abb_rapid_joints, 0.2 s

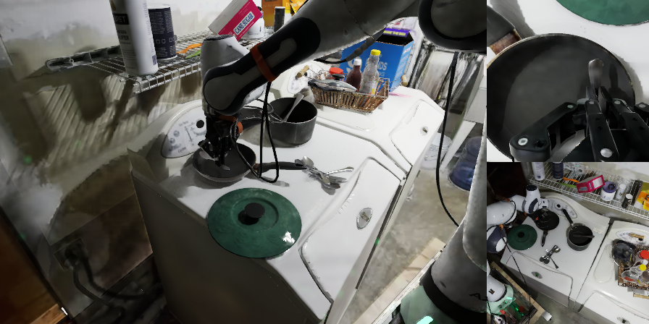R joints 6 17 11 -111 -5 130 17, 590 175 63, 0 1 -100, -6 100 1, 9. Camera 13 533 548, 64 -50 -58, -60 -80 2
MoveAbsJ [5.9,17.4,11.0,-111.3,-4.8,129.9,16.8], vmax, fine, tool0;
g_MoveTo 9.3;

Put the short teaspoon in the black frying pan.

MoveAbsJ [6.3,20.8,10.4,-109.6,-6.7,131.4,16.9], vmax, fine, tool0;
g_MoveTo 0.2;
